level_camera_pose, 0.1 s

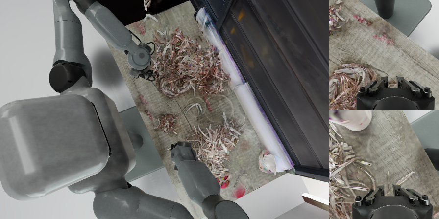R 73 1179 -15, 1 99 10, -99 0 10, 21. L -106 1086 357, 0 100 0, -89 0 46, 20. Camera 1220, 0 99 16, 100 0 0
R518795246501599510401500510021 L473771339500600500411500546020

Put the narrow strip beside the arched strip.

R518795246501599510401500510020
